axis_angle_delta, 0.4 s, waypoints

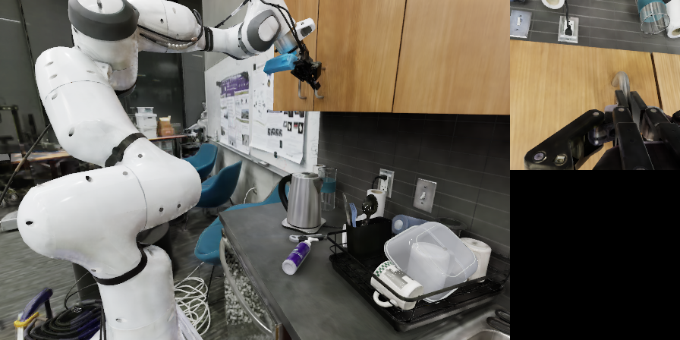R 677 130 595, 70 -12 -71, 18 98 0, 11. Camera -98 -408 519, 65 72 -24, 74 -67 -1

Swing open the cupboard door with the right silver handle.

position: -4.2 0.3 0.5; rotation: -0.02 -0.06 1.00 4.6; gripper: 0.0
